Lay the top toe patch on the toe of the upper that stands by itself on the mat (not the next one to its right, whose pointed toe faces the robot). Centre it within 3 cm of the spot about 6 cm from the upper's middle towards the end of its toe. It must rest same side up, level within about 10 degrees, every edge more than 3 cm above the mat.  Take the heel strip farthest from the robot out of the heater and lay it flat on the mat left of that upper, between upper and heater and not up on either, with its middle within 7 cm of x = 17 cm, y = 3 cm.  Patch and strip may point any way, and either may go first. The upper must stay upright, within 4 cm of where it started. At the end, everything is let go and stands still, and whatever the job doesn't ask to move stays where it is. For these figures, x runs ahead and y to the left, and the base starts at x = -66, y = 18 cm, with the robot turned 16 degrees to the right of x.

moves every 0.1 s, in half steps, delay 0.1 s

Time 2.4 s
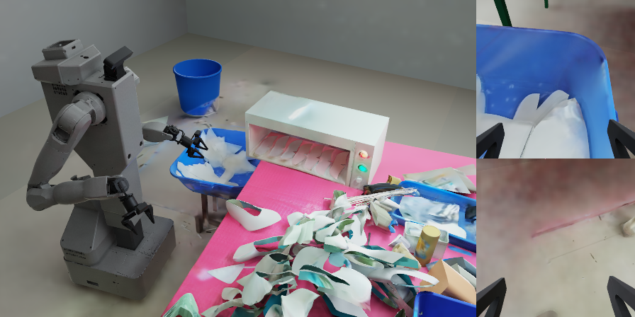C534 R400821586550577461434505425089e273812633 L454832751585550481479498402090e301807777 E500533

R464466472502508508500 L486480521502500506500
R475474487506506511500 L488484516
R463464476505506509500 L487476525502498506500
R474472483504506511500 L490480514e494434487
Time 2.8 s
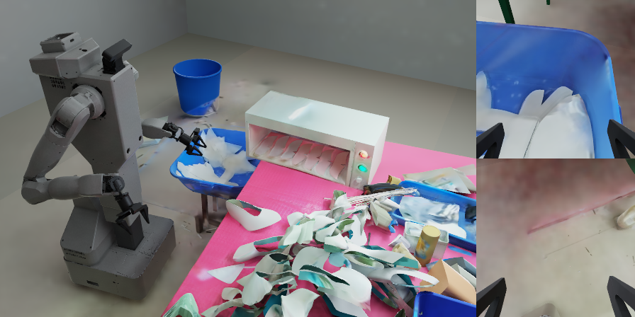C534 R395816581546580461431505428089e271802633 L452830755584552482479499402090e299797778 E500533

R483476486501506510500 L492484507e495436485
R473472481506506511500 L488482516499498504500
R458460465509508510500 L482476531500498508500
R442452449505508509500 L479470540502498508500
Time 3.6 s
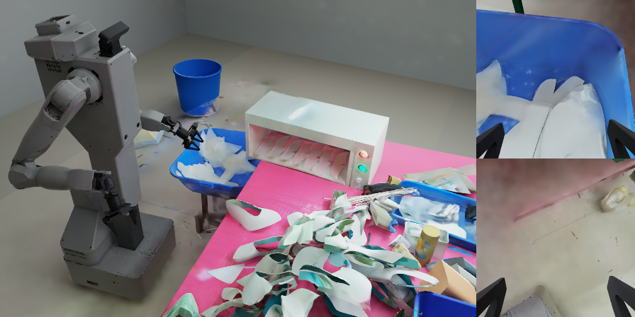C534 R383809573534587464426501433089e265779629 L447827764581557485483499402090e296776778 E500533

R441462445504504511500 L480476536500498508500
R458470465500502508500 L482484531502498508500
R461478470502502508500 L483488524502498506500
R456482468506502506500 L481486527500498506500
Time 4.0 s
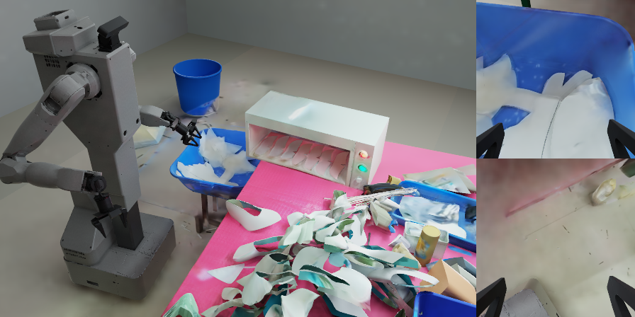C534 R375804564529590467424500435089e259767622 L445824771579560487485500401090e295770778 E500533

R441474447505502509500e440394402 L478484536500498508500
R458482461501502510500e449398403 L483488526502498506500e489490491
R456484466503500510500e453400416 L483490520500498506500e489492485
R445476452503500510500e457408438 L482486529500498508500
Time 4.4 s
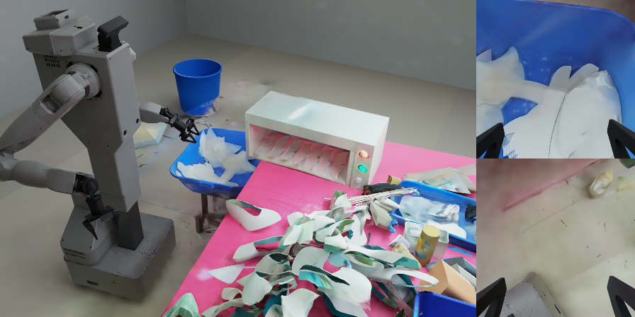C534 R368802559527592471423502436089e252756611 L441823777577563489486500401090e293767780 E500533

R439476446502500508500 L481484533500498508500
R459490471504500505500 L487486525
R465496484504500505500e476442470 L487490519501498504500e493498490
R471490480504502505500e480442469 L488490514499498504500e493502483
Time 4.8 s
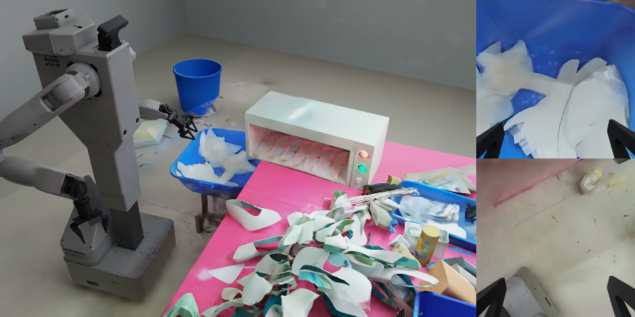C534 R359798550523594474423501436089e246742603 L438821784574566491488500401090e291765779 E500533

R466486471502500506500e483458480 L490488516
R473490475 L491490511501500504500
R479494488501500502500 L492492509
R481496491 L494492508e499502490
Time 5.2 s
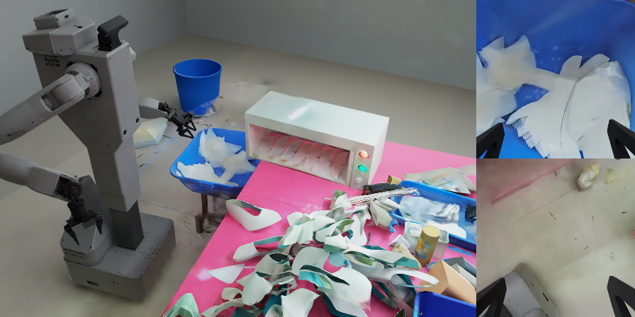C534 R355796546521595476423501436089e244736600 L436820786573568492490500401090e290765778 E500533

R484492488501502502500 L496492508501500502500e500506485
R486492490 L495494506
R486494490501502502500 L496492501499498503500
R484494490 L499490503
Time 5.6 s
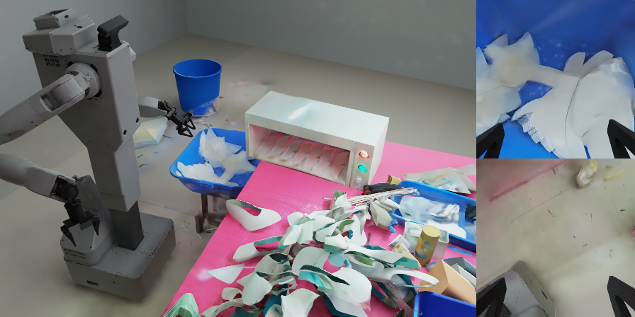C534 R353796544521595477423501436089e243737601 L435820789572569493490500401090e289765777 E500533

R489494493 L500492500
R492492496 L502490499
R496494501 L501494497
R498496501 L501496497
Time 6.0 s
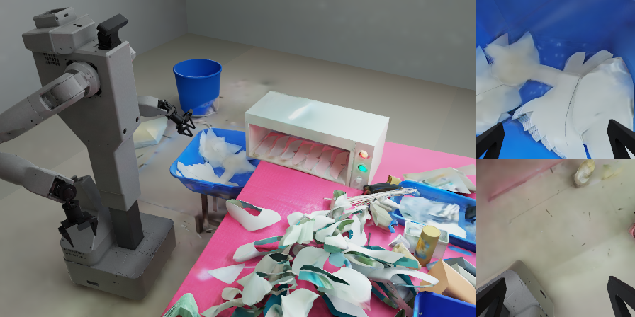C534 R351795543520595477423501437089e243736602 L434819789571570493490500401090e289763777 E500533

L501496497
L501496497
L501496497
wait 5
B505499502
B510498504
B514498506
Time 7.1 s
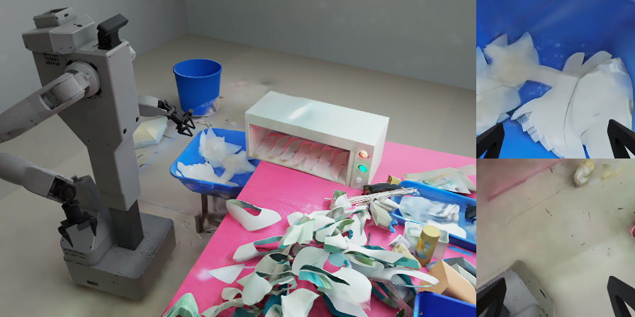C534 R351795543519595477423500437089e243735601 L435819789572569492490500401090e290763777 E500533

B518497507
B519497507
B520496508
B520496508
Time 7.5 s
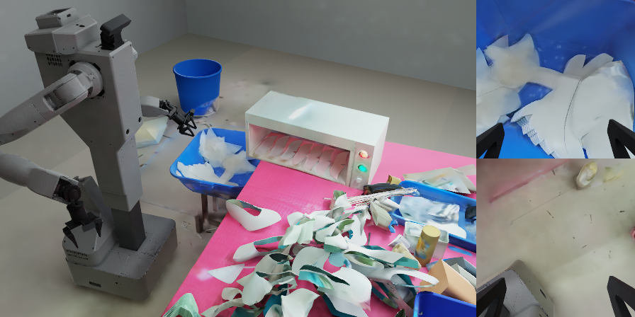C534 R355795542520595477423500436089e247735599 L437819789572569493491500400090e292763775 E500533

B520496507
B520496507
B520496507
B520496507
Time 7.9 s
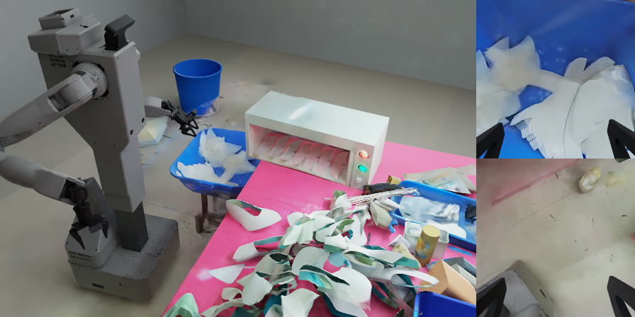C534 R363795540520595477424500435089e254735596 L440819788572569495493500400090e295763772 E500533

B520496508
B520496508
B519496508
B519496508
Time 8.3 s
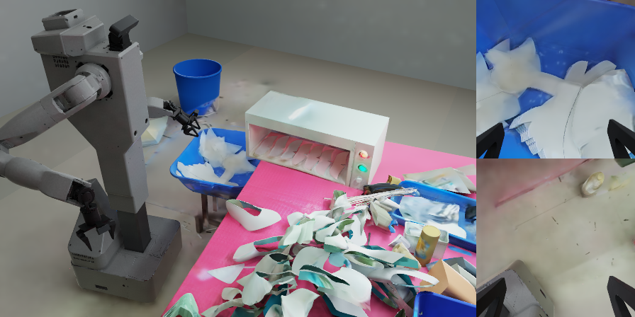C534 R369795538520595478425500433089e259735593 L443819788572569496494500400090e298763769 E500533

B519496507
B520496507
B520496507
B520496507
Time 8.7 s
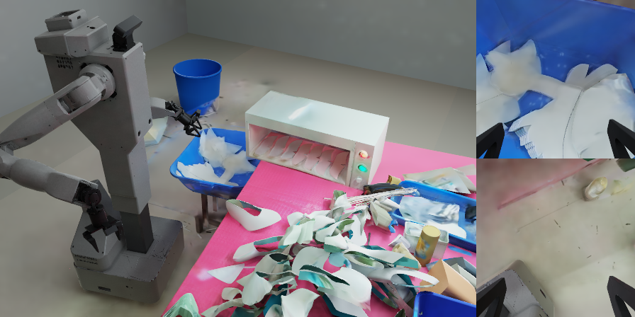C534 R377795536521595478427500432089e266735589 L446819787572569497496500400090e302763766 E500533

B520496508
B519496508
B519496508
B519496507
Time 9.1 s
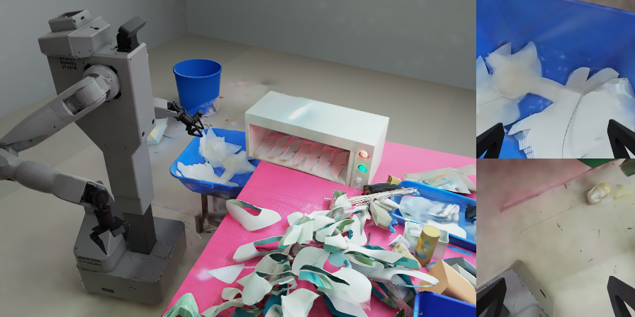C534 R384795535521595478428500431089e272735586 L449819787572569498497500400090e305763764 E500533

B520496507
B520496507
B520496507
B520496508
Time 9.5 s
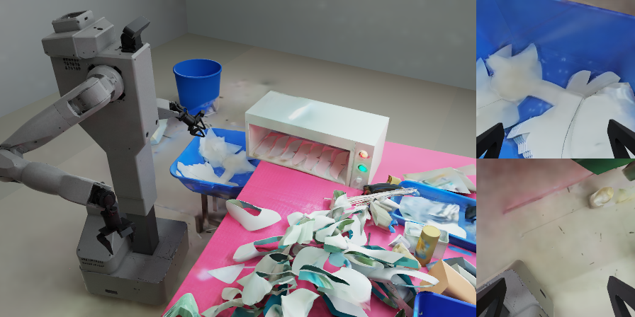C534 R390795534521595479429500430089e277735583 L451819787572569499499500400090e308763761 E500533

B520496508
B520496508
B520496507
B519496507
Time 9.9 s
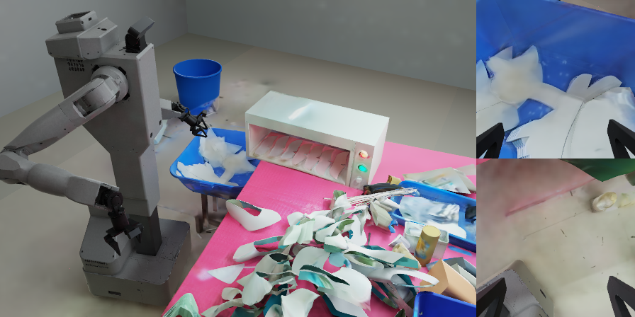C534 R398795532522595479430500429089e285735580 L455819786572569500501500400090e312763759 E500533

B519496507
B519496508
B519496508
B520496507
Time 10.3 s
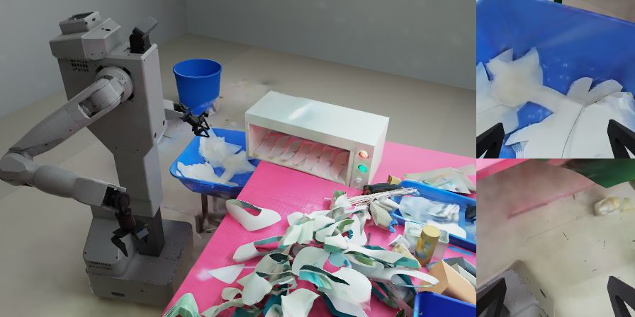C534 R405795531522595479431500428089e291735577 L458819786572569501502500400090e315763756 E500533

B520496508
B520496507
B520496507
B519496508
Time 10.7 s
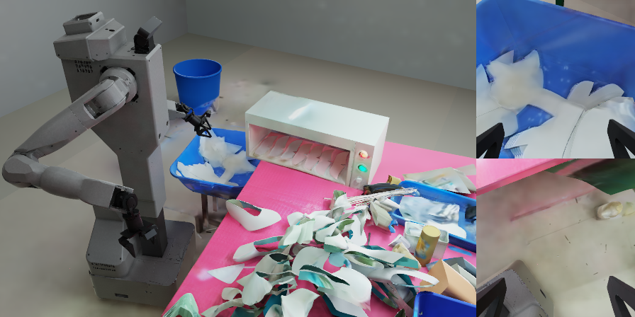C534 R412795530522595480432500427089e297735574 L461819786572569503504500400090e319763754 E500533

B519496507
B519496508
B519496508
B520496507
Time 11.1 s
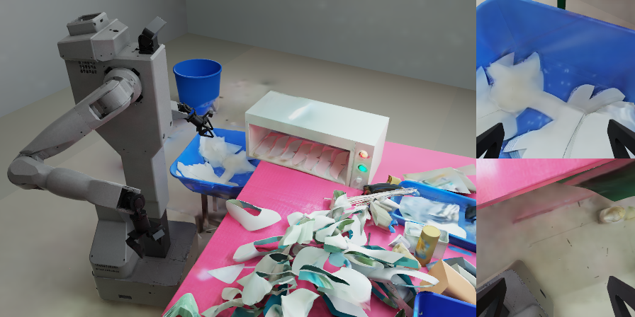C534 R419795530523595480433500425089e303735571 L464819786572569504505500400090e322763751 E500533

B520497507
B520497507
B520497508
B520497508
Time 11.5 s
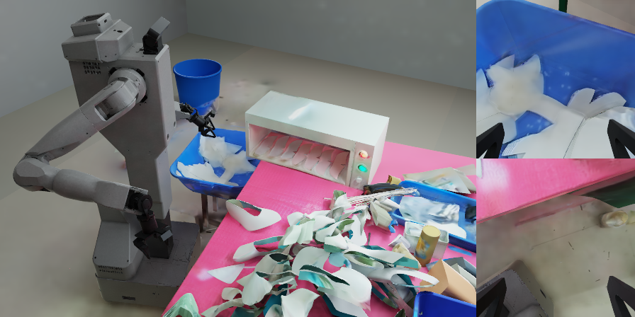C534 R425795529523595480434500425089e309735569 L466819786572569505507500400090e325763749 E500533

B520497508
B520497508
B519498507
B519498507
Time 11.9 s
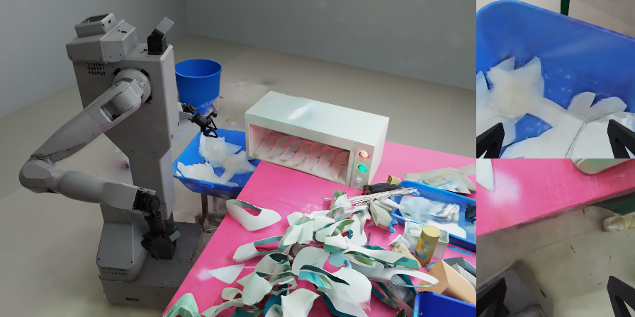C534 R433795528523595481436500423089e316735566 L470819785572569506509500400090e329763746 E500533

B519498507
B520498507
B520498508
B520498508
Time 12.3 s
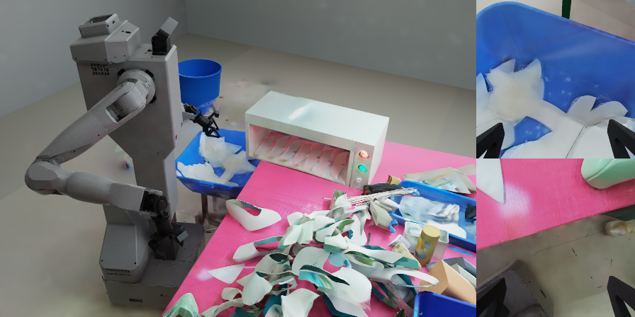C534 R440795527524595481437500422089e323735563 L473819785572569507510500401090e333763744 E500533

B520499508
B520499507
B520499507
B520499507
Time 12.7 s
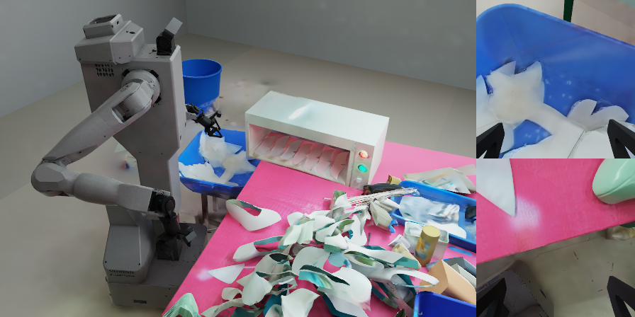C534 R447795527524595482438500421089e329735561 L476819785571569508512500401090e336763742 E500533

B520498507
B520498508
B520498508
B520498508
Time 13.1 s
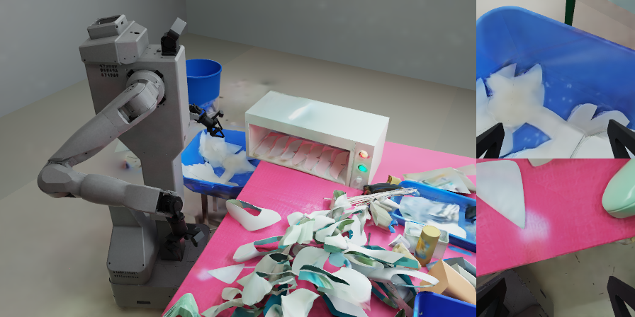C534 R454795527524595482439500420089e336735559 L479819786571569509513500401090e340763740 E500533

B520499507
B520499507
B520499507
B520498507
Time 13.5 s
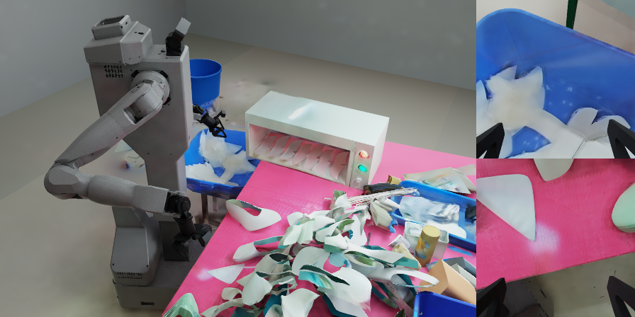C534 R461795526525595482441500419089e342735557 L482819786571569511515500401090e344763738 E500533

B520498508
B520498508
B520498508
B520499507
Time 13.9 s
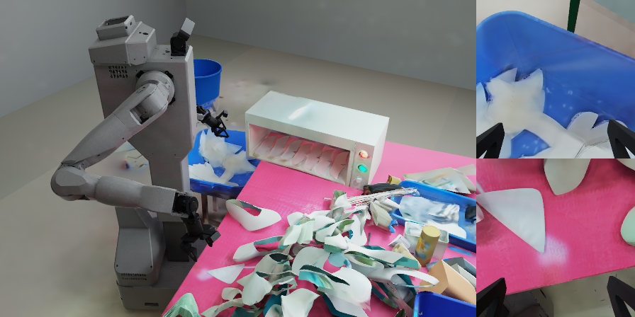C534 R469795526525595483442500419089e349735555 L484819786571569512516500401090e348763736 E500533

B520499507
B520499507
B520498507
B516499505
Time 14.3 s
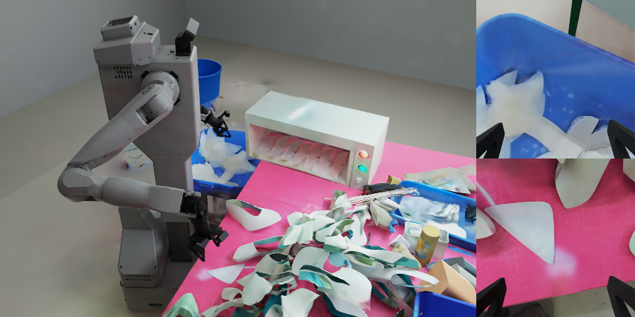C534 R475795526525595483443500418089e355735553 L487819786571569513518500402090e351763734 E500533

B511499503
B506500502
hold
hold
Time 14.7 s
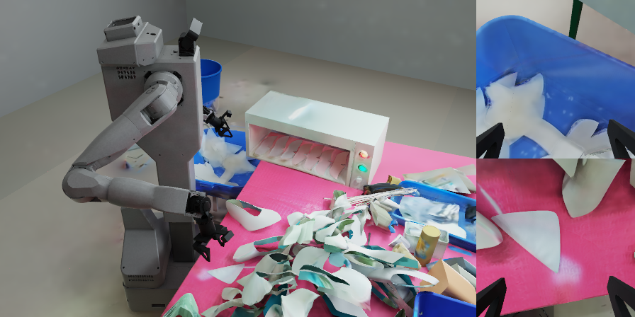C534 R479795526525595483444500417089e359735552 L489819786571569513519500402090e354763733 E500533

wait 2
R504512500498486506500
R512528502496478510500
R508512502500480510500 L500496500
R510500494498476508500 L500492498
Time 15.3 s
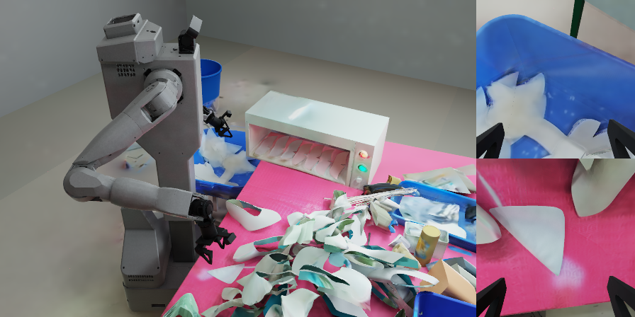C534 R480800528523596485450498413089e361732550 L489819787571569514519500402090e354761733 E500533

R510508492496470510500 L502492500
R508524500500468516500
R514516494496468514500
R520516490494466512500 L500506500
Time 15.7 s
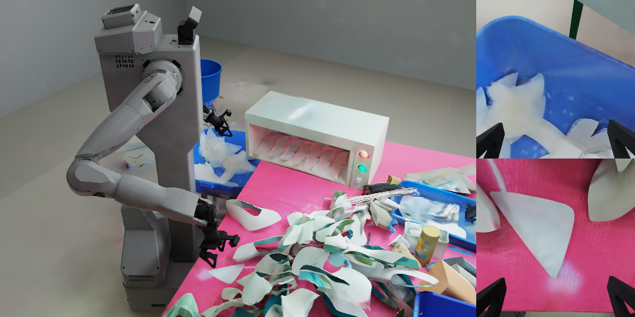C534 R482806528518598489471495405089e370718541 L489817787570570513519500402090e356753733 E500533

R516524496496466514500 L500510500
R510530498498468514500 L500512500
R518526494496468512500 L500506500
R518526494494468512500
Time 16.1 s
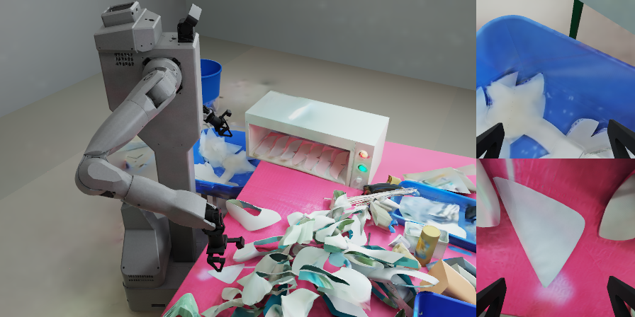C534 R484812528512599491494491401089e381709531 L489818787570570513519500402090e357752733 E500533

R518528496494466514500
R518512496496478508500
R520508494498480506500
R518512496498480506500e546482481
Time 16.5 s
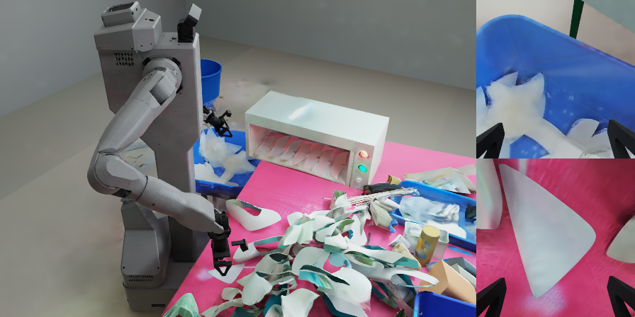C534 R485817528505599490512490401089e393702523 L489818787571570513519500402090e357752733 E500533

R510516496498482508500e548482483
R518504496498488502500
R520500498498494500500
R518500500
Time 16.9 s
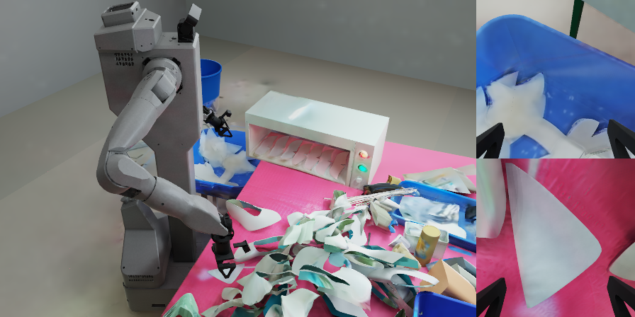C534 R487821528503599490524490403089e401699520 L489818787571570514519500402090e357752733 E500533

R522500502500498500500
R520500500e540478488
R520498498e546468483
R520490492
